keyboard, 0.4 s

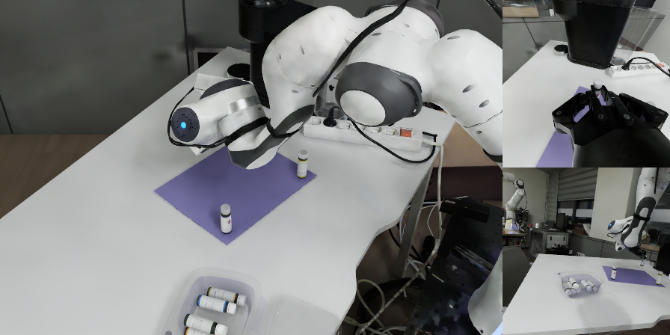R -11 839 1150, 35 54 77, 92 -5 -39, 22. Camera 962, 0 65 76, 100 0 0

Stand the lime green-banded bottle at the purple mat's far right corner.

> f15 w31 i4 q1 x22
